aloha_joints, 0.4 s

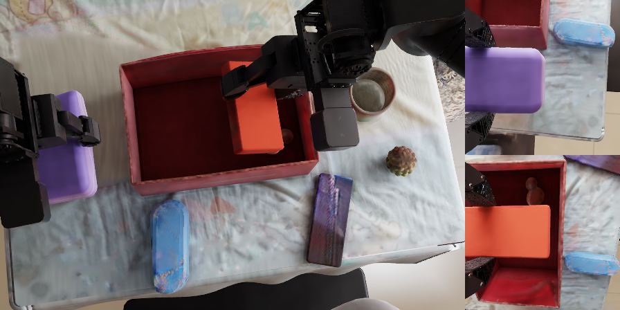R joints -66 -35 72 -80 28 -48 60, 451 -38 152, 1 41 -91, 0 91 41, 68. L joints -46 49 -45 -92 -24 -56 -98, 411 243 161, -1 -1 -100, -5 100 -1, 73. Camera 200 24 1014, 19 -3 -98, -14 -99 0
[-0.804, 0.847, -0.790, -1.604, -0.412, -0.973, -1.711, 0.79, -1.149, -0.604, 1.255, -1.389, 0.489, -0.841, 1.055, 0.73]

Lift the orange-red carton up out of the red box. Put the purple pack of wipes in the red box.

[-0.950, 0.591, -0.946, -1.557, -0.448, -0.799, -1.781, 0.67, -0.993, -0.818, 1.007, -1.382, 0.528, -1.110, 0.682, 0.59]
